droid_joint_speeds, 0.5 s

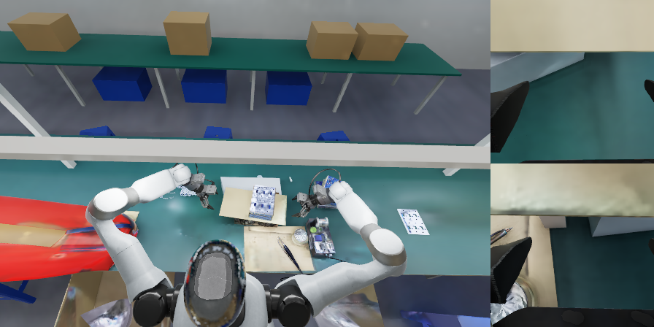R joints -114 -25 58 79 59 9 -65, 481 -339 148, 10 61 -79, 99 -14 3, 98. L joints 123 56 -71 -85 -68 2 52, 511 93 148, -4 -53 -85, -99 13 -3, 98. Camera -77 -52 1220, 63 -1 -77, 1 -100 2

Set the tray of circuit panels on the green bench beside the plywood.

[-0.12, -0.07, 0.01, 0.09, 0.02, -0.01, 0.19, 0.00, 0.10, 0.09, -0.03, -0.03, -0.02, 0.04, -0.15, 0.00]
